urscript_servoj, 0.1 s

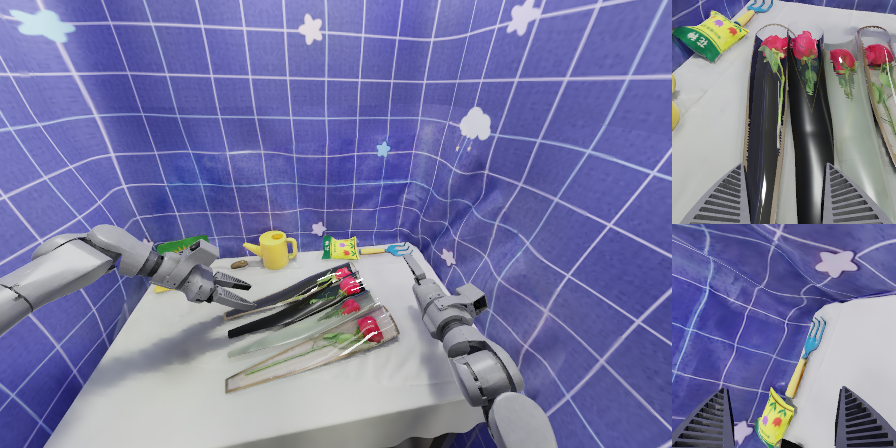R joints -76 4 0 -129 69 -15 -24, 582 -196 141, 97 4 -24, -21 -37 -91, 96. L joints 33 68 19 -91 -29 23 -65, 542 273 88, 30 -63 -71, -90 -43 1, 70. Base. Camera 43 26 619, 86 0 -51, 0 -100 0
servoj([-1.3192, 0.0688, 0.0073, -2.2570, 1.1969, -0.2561, -0.4214]) # right
rq_move(51) # right
servoj([0.5711, 1.1822, 0.3317, -1.5869, -0.4982, 0.4041, -1.1400]) # left
rq_move(105) # left
set_base([0.000, 0.000, 0.0000])

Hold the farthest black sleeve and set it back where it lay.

rq_move(106) # left
set_base([0.010, 0.002, -0.0039])
